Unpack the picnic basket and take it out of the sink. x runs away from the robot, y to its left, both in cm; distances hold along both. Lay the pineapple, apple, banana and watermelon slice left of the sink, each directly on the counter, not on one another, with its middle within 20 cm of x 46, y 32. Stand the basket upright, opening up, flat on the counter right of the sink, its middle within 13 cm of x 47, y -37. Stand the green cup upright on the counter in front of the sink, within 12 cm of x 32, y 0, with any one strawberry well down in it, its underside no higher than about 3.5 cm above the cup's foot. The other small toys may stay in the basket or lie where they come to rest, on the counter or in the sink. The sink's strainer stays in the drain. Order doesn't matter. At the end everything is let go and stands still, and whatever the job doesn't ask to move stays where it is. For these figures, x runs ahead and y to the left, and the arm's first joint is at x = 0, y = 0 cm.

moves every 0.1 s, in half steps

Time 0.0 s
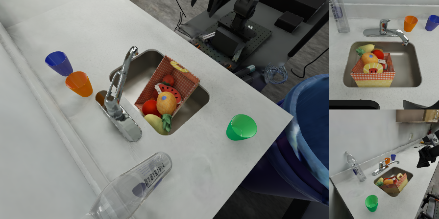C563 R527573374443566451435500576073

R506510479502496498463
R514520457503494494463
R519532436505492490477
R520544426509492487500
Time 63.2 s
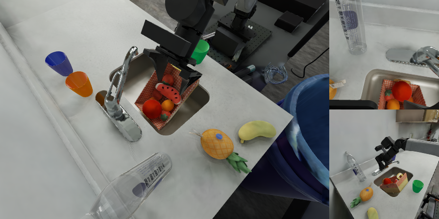C563 R502593314459577451423500564075

R449628542533480505500
R457638536532482503500
R469646535532484497500
R477660536533484491500
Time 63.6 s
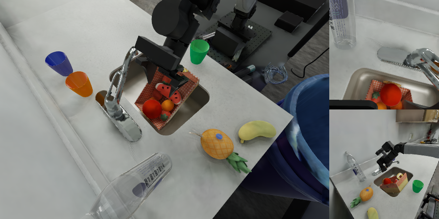C563 R495602317458577453419490557075

R479664536533486489500
R481654536529488489500
R485650535529488489500
R489642535527488488500
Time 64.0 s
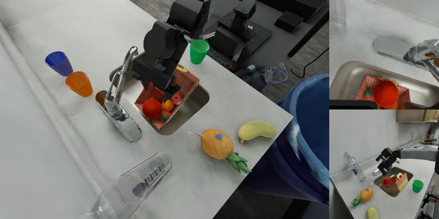C563 R491615320460581458416486553075

R491632533525488488500
R492622529521490490500
R494598523517492491500
R496586522515492491500
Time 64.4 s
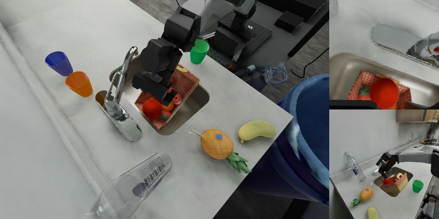C563 R490624321462584461414484549075

R498584522515492491500
R496582522513494491500
R496578520513494493500
R494574519511494493500
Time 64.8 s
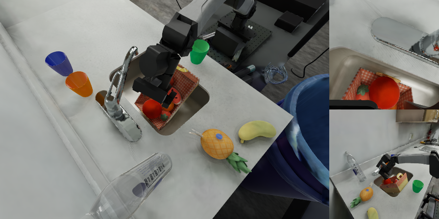C563 R490628322464586463413484547075

R494574519511494493500
R494574519511496493500
R495570516511496493500
R495562514509496493500
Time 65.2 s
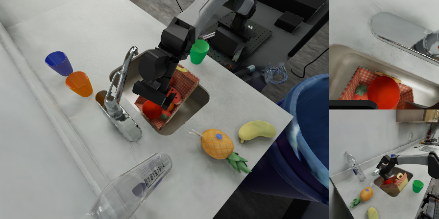C563 R489631323465586464413483546075

R497556514509496493500
R497554516509498493500
R500556518509498493500
R502560520509498491500
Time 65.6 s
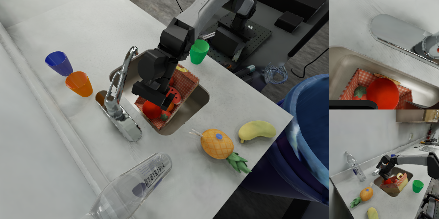C563 R488632323465586464412483545075

R504556520509498491500
R505538514507498493500
R504516506
hold
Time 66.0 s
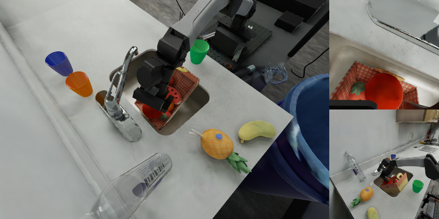C563 R489639325468589468411484544075

R500490496
R500490496
R500492496
R500492496
R500492496
R500492496
R500494498
R500494498
R502496498
R500496498
R500496498
R500496498
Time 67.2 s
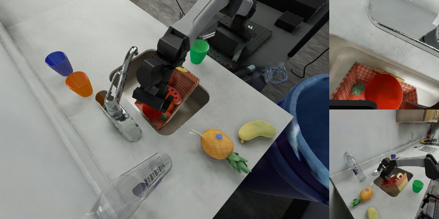C563 R488638325468589467411484544075

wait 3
R498518504
R497534510502502498500
R501536510
R504550520505502494500
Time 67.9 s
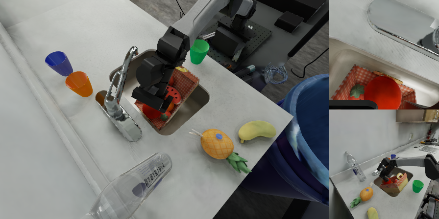C563 R487638324467588466412484544075

R504560524507504493500
R504568528509504491500
R507570530509504491500
R507572532509504491500
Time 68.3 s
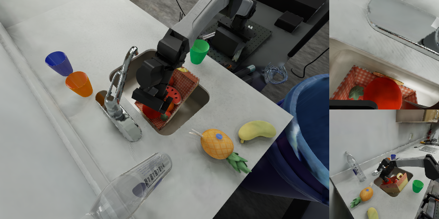C563 R487640324466588465412484544075

R505570532509504491500
R505568534511504489500
R505570534511504489500
R505566530509504491500
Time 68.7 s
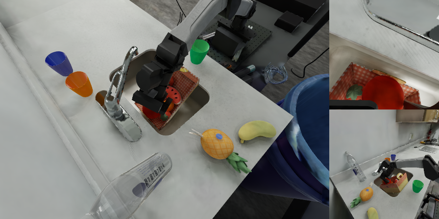C563 R487644326468589467412484544075

R504554526507504493500
R504544524507504493500
R504542524507504493500
R504542522505504494500
R504542522505504494500
R504542524507504493500
R506540522507502493500
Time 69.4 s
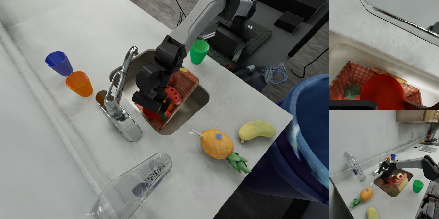C563 R487646327468589468412485545075

R506534518506502496500
R505528514504502496500
R505520512
R505514508
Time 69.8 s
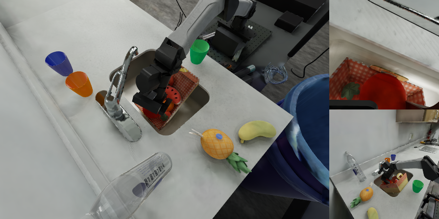C563 R488648328469590470412485545075

R504510506
R502508504
R502504502
hold
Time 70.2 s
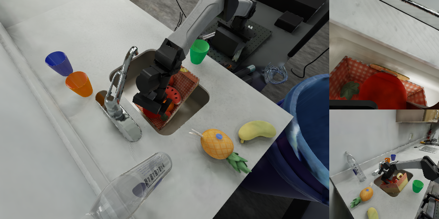C563 R488650329470591470412485545075

hold
hold
hold
R502500500500500500460
R502500500500500500460
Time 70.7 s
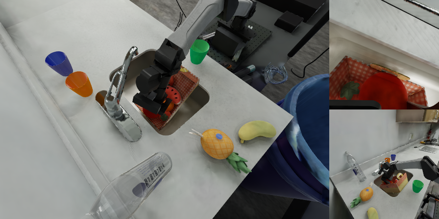C563 R488650329470591470412486545071

R502500500500500500460
R502498500500498500460
R502498500500498500460
R501482494498498502490
R503464488496498504490
R502446482495496506490
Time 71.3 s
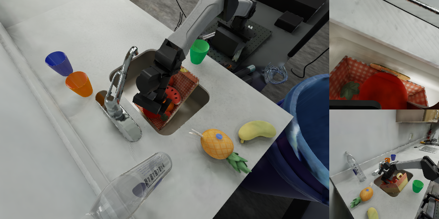C563 R488650329470591470412486545071

R504428476493496509490
R507398465489494511490
R508370457485494513490
R516338452483494515490
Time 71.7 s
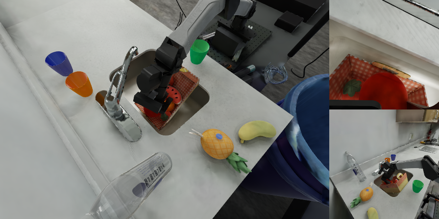C563 R490647329471591471412486545071

R512348451481494518490
R514332447478496520490
R506358455481498518490
R515348461481500518490
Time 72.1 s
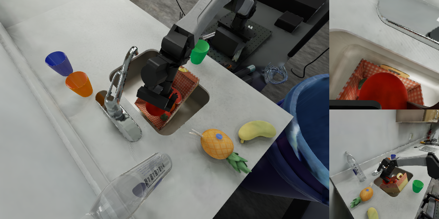C563 R493637325470590468411486544071

R523332460481502518490
R515342463481502518490
R503358460480500520490
R504344457478500520490
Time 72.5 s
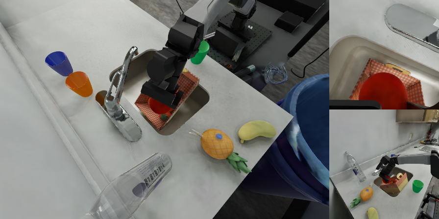C563 R497629324470590468412486544071

R501358466479500518490
R495362462478500520490
R504334453474500522490
R502340458476500522490
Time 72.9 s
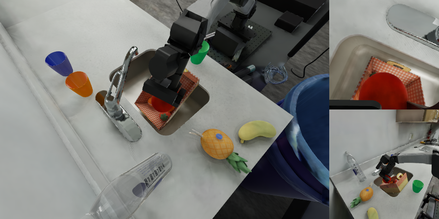C563 R500626324470590469412486545071

R498348458474500522490
R493362460474500522490
R499356464476500520490
R507342463478500520490
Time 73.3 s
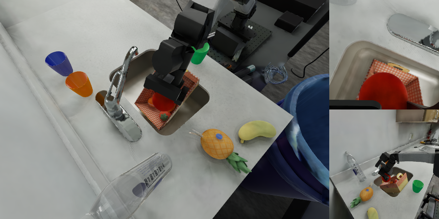C563 R501620323469590468412486546071

R507346461478500522490
R498362458474500522490
R497388470478500520490
R494396476479500518490
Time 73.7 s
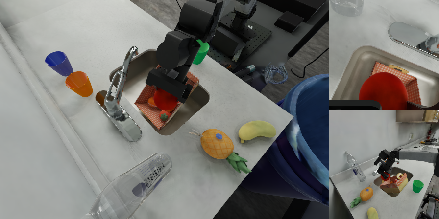C563 R502615321467588466413485547071

R494396478481498518490
R496398480481498516490
R496402480481498516490
R496418482485498513490
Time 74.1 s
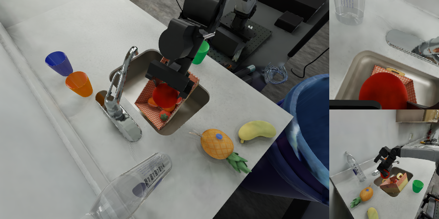C563 R501607319463585462414483547071

R497444486489498509490
R497478492
R498508500
R500518502
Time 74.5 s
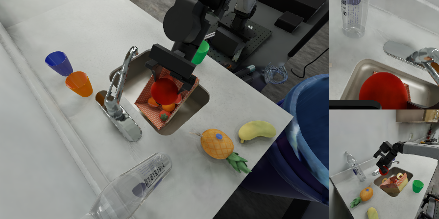C563 R501599317460581458414482548071

R500520502
R500520502
R500518502
R500518502
R500518502
R500518502
R500516500
R502516500
R502516500
R500512500
R500508502
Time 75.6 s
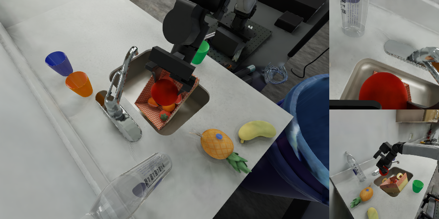C563 R501601317460582459414483548071

R500506500
hold
hold
hold
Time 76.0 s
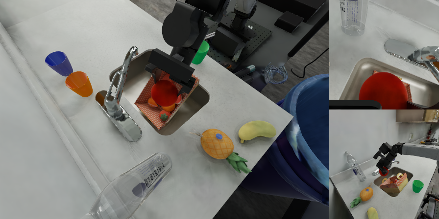C563 R501602318461582459414483548071

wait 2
R522496496492498501490
R544496494486494501490
R576490500480492500490
R598460492470490503490
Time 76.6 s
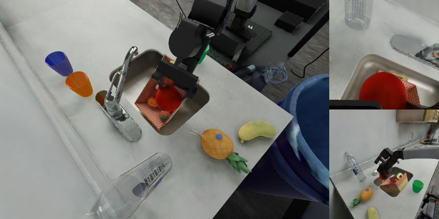C563 R506610317462581455412484546071

R597436488464490503490
R597432488462490503490
R596446492464490501490
R594464498468490499490
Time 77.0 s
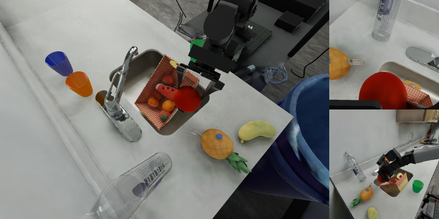C563 R520604313462569438410488542071

R598472500470490497490
R600472498468490497490
R596468498468490497490
R598468498466490497490
